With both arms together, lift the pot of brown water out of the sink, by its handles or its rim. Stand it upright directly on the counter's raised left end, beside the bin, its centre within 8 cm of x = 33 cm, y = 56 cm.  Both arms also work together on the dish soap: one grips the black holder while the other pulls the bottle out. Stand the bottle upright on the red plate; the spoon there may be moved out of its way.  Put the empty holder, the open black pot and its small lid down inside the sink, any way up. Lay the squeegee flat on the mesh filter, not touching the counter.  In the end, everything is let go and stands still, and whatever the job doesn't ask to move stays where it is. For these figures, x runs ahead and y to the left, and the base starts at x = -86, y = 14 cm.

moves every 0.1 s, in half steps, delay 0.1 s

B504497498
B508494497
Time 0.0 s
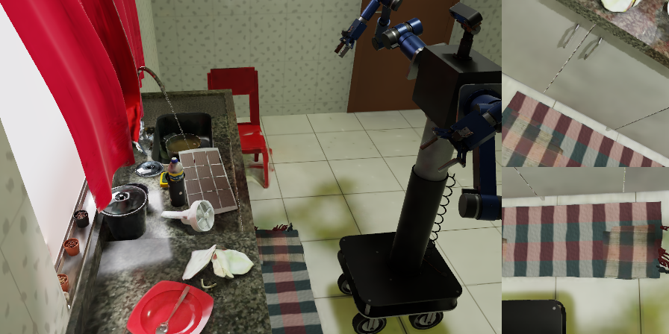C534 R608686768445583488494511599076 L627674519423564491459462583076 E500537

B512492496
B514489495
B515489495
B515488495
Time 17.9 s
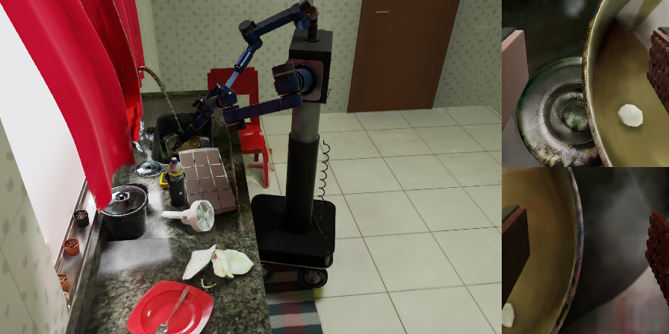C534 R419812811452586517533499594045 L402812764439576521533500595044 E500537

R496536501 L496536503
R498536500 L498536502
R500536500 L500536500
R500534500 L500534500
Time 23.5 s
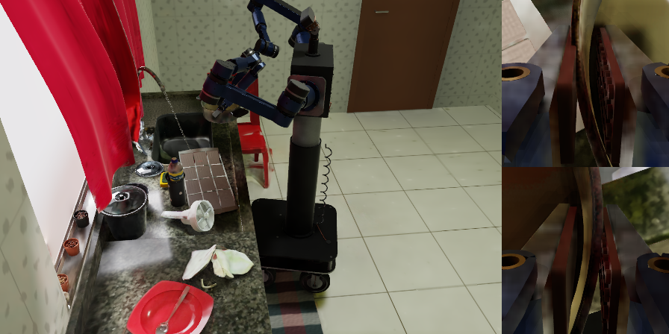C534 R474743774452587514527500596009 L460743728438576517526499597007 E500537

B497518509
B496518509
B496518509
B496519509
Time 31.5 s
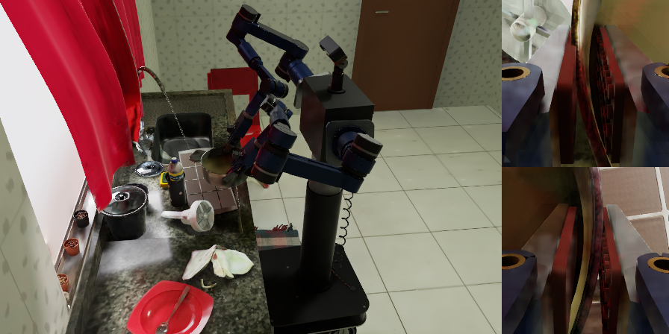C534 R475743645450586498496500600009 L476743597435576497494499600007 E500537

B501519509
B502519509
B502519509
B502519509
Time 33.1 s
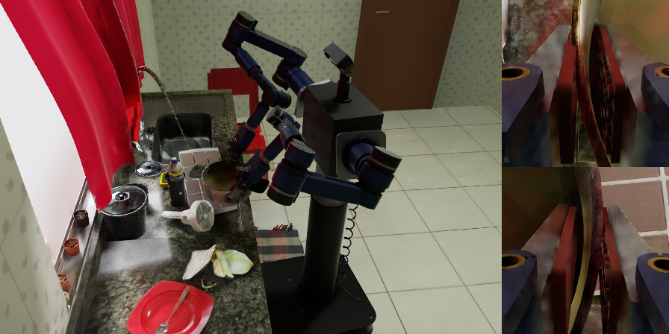C534 R476743619450586495489500599009 L481743571436576493488499599007 E500537

B503519509
B503518509
B503518508
B503519508
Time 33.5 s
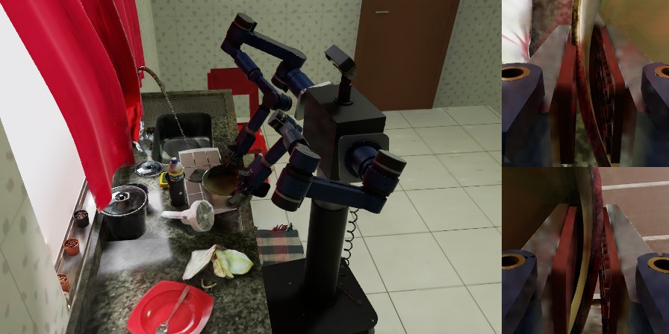C534 R477743612450586494488500599009 L482743564436576492486499599007 E500537

B503519509
B503519509
B503519509
B503519509
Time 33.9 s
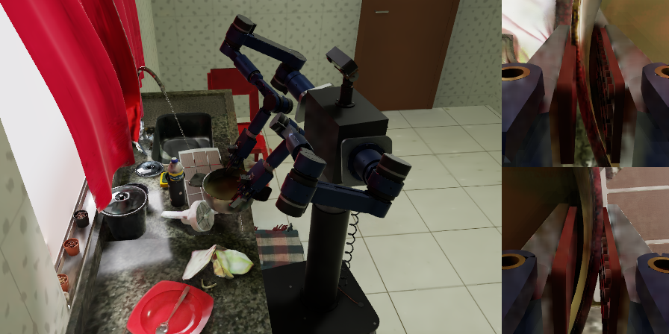C534 R477743605450586493486500599009 L483743558436576491485499599007 E500537

B503519509
B504519509
B504519509
B504518509
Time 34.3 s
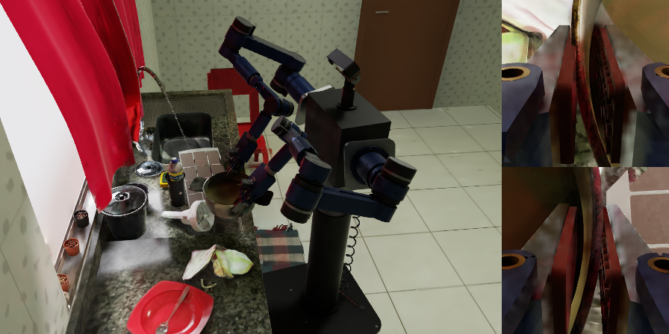C534 R478743599450586492484500599009 L485743551436576490483499599007 E500537

B504518509
B505518508
B505518508
B505519509
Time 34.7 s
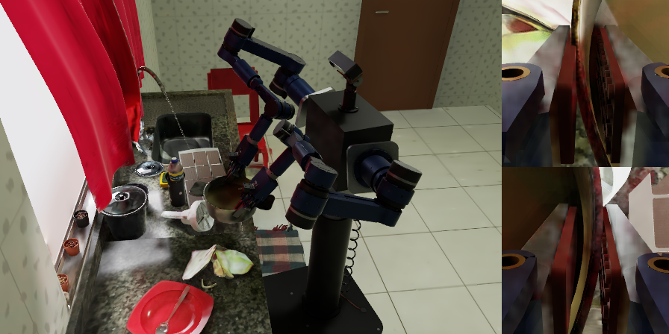C534 R478743592451586492483500599009 L486743545436576489482499598007 E500537

B505519509
B505519509
B505519509
B505518509
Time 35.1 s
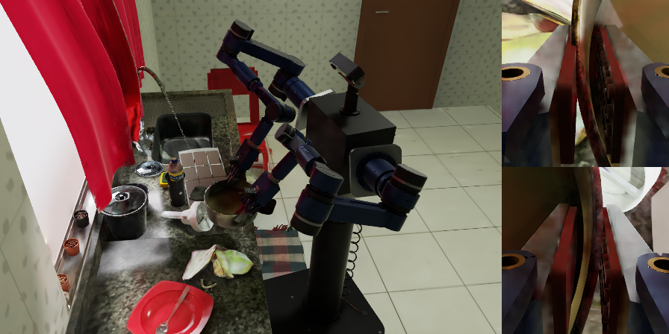C534 R479743586451586491481500598009 L487743539436576488480499598007 E500537

B505518509
B505518509
B505518509
B505519509
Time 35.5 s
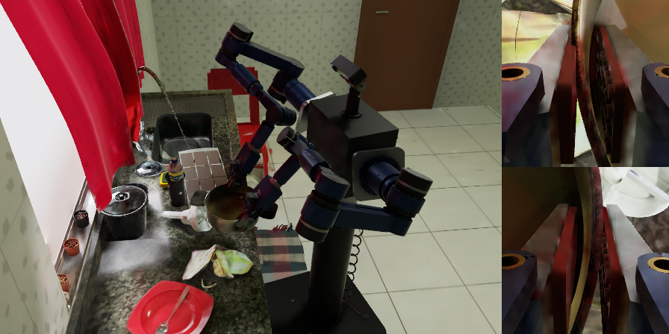C534 R479743578451586490479500598009 L489743531437576487478499598007 E500537

B505519509
B505519509
B505518508
B505518508
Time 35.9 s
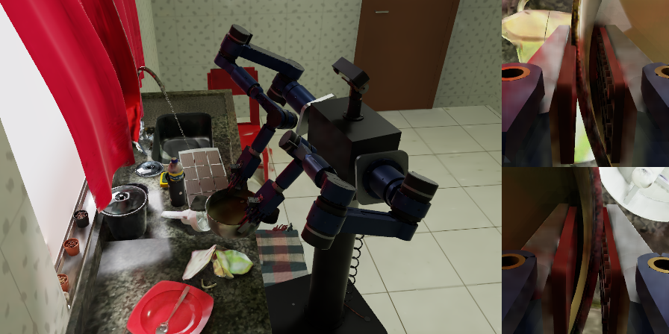C534 R480743572451586489478500598009 L490743525437576486477499597007 E500537

B505518509
B505518509
B504514506
B503509504
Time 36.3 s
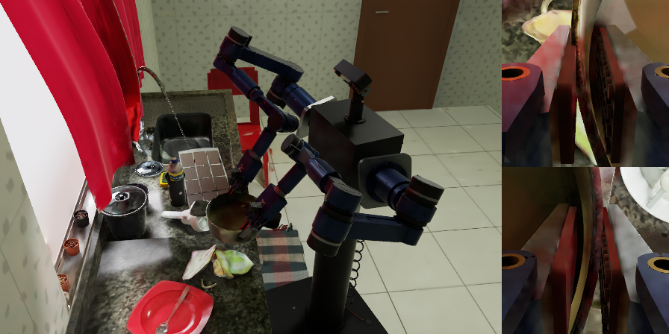C534 R481743565451586488476500597009 L491743519437576485475499597007 E500537

hold
hold
hold
hold
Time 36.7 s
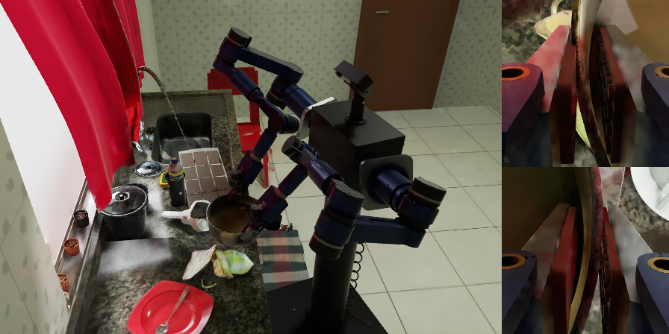C534 R481743564451586488476500597009 L492743518437576485475499597007 E500537

hold
R485500499 L488500498
R475502497 L476502495
R459506496 L460504494
R447508493 L447506493
R429508491 L431508491
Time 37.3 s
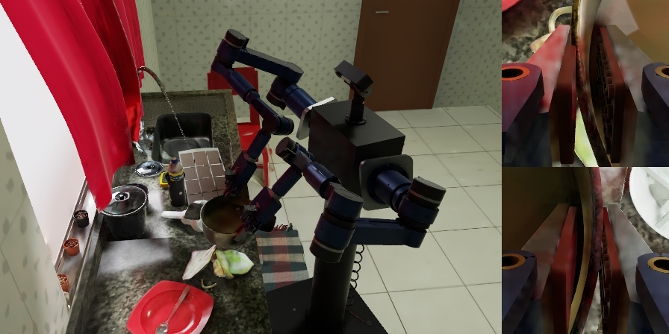C534 R472744563451586488476500597009 L483744516437576485475499597007 E500537

R416510490 L419510489500498500494
R405512491 L407512487
R397514490 L399514486
R393514488 L397512485
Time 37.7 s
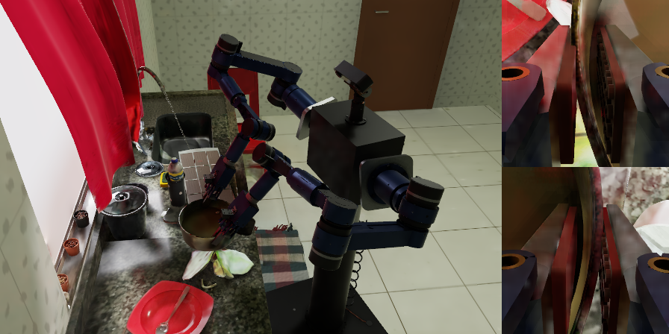C534 R455746561451586488476499597009 L466746514437576484475499597007 E500537

R392512488500500500493 L399514486
R395512489 L397514485
R393512488 L395512485
R400520489 L404520490
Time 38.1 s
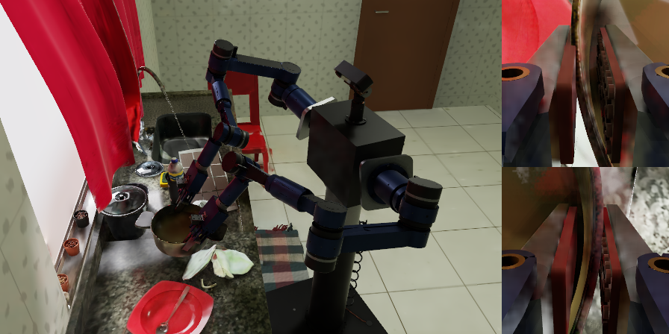C534 R429748557451586488475500597009 L440748510437576484475499597007 E500537

R406526489 L404526488
R422538491 L421536490
R436546493 L439546497500498500494
R458558497 L456556497
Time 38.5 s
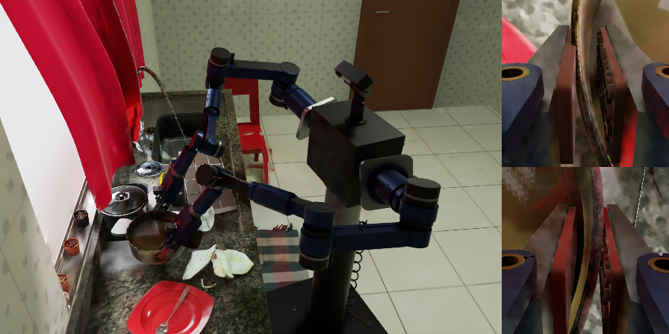C534 R411756555451586487475500597009 L422756508437576484474499597007 E500537

R473564498 L474566501
R481564499 L481566499
R485562499 L487562501
R492548499 L493550502
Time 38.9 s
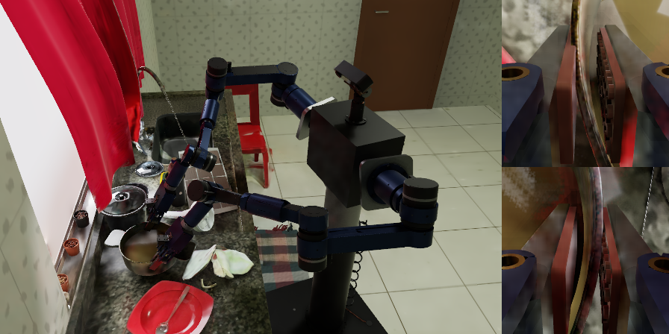C534 R406767554451586488475500597009 L418767508437576484474499597007 E500537

R498536499 L497538501
R498526499 L499526502
R500520500 L502518501
R500510500498500499527 L500510500500500500528
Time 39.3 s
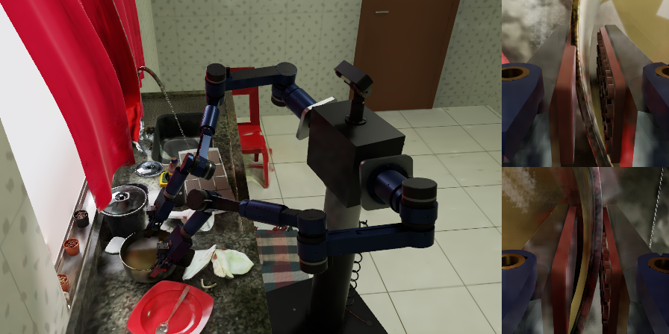C534 R405775554451586488475500597009 L417775508437576483474499597007 E500537

R500504500498500499527 L500504500500500500528
R499500502500502500521 L500500500502498501522
R500500500500502500505 L500500500502498501505
hold
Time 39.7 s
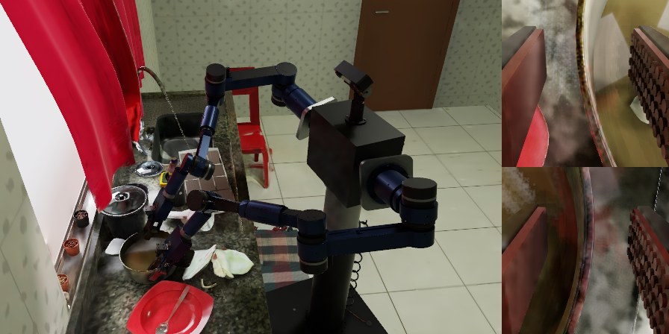C534 R404775554451586488474499597033 L416775507437576483475501597033 E500537

hold
hold
hold
hold
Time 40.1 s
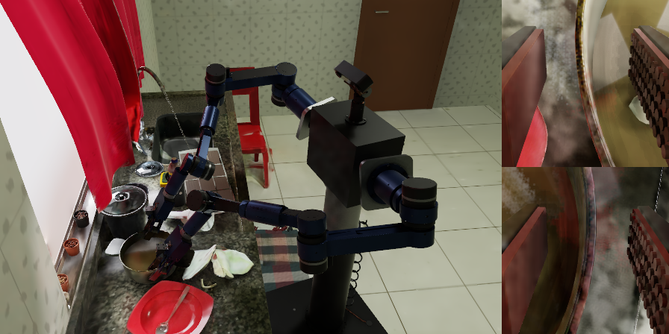C534 R404775554451586488475499597033 L416775507437576483474500597033 E500537

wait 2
R509484499 L502488501
R515468499 L506474502
R534448495 L511452506
R551434493 L516436508501498498500
R578448486 L528428521501492498508
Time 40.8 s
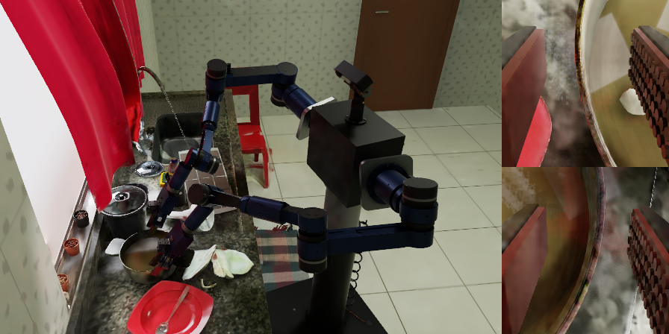C534 R410767554451586488475499597033 L419768508437576483474500597033 E500537

R599466481 L538424535501490498508
R613472489499492504509 L549426546501488496515
R618472497495486507509 L555428554501484496511
R615466517494474511516 L556430557501484496533
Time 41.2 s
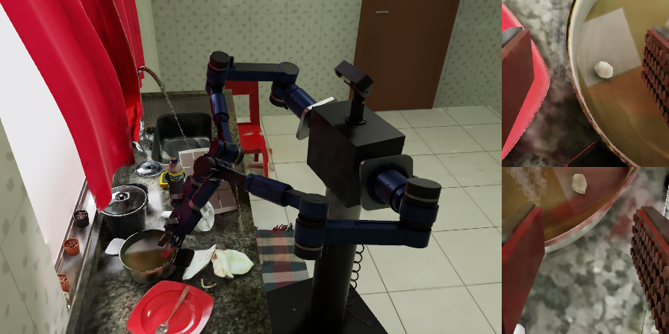C534 R433759552450585485472500596038 L428752515442578478464500593045 E500537

R611458535492466516512 L558432558502486494527
R603454551489462519531 L554432554502486494518
R592452558487458523526 L554430554501484496500
R581456558488462521516 L544440548501488498500
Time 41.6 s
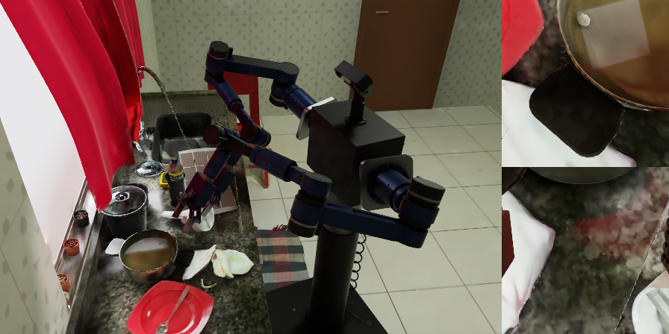C534 R458747561445574462444501583072 L442735528449581471451500587074 E500537

R570462552489466517500 L536454541501492498500
R550476538493476512500 L526468529501494498500
R529486526495488507500 L516480519501496498500
R515494510497494501500 L508490507
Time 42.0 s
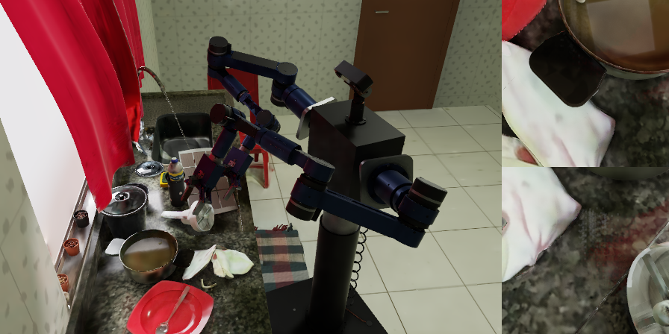C534 R469741568446567448430500572075 L448728534452582469447501585074 E500537

hold
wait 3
B500496497
B500491494
B500487491
